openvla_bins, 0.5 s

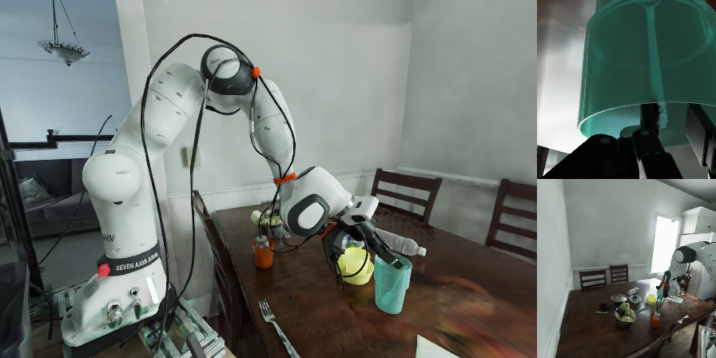R 343 221 587, 72 70 3, 16 -21 96, 26. Camera 485, -3 -98 -21

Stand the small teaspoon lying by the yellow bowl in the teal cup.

120 108 124 129 131 135 71
